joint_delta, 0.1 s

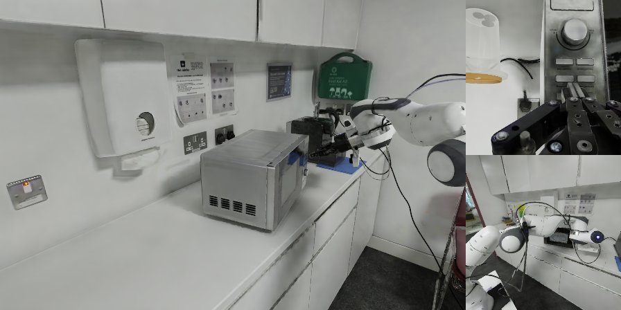R joints -22 50 -14 -60 78 123 -94, 835 -315 168, 78 39 -49, -44 90 0, 0. Camera 158 642 545, 75 -58 -31, -61 -79 -2

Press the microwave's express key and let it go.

R508517493526494518530500
